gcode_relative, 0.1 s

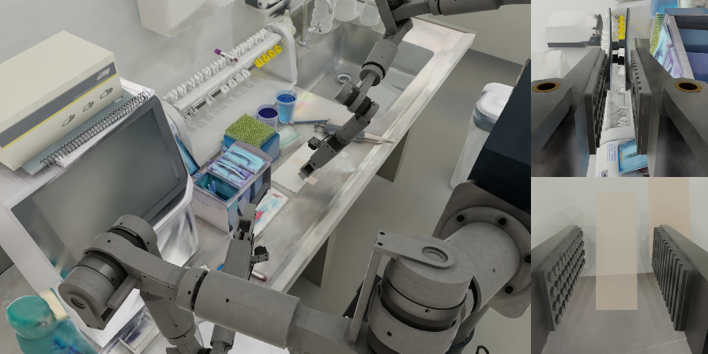R 431 -142 34, 46 -4 -89, -9 -100 0, 37. L 395 174 191, 45 -89 -1, 0 1 -100, 12. Camera 15 649 961, 39 -55 -73, -82 -58 0

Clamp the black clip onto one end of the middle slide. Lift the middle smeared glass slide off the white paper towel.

T1 G91 G1 X-0.5 Y0.2 Z0.6 A0.3 B1.5 C-0.2 S38.0
T2 G91 G1 X-3.5 Y-5.5 Z1.5 A0.0 B0.0 C-0.6 S11.9
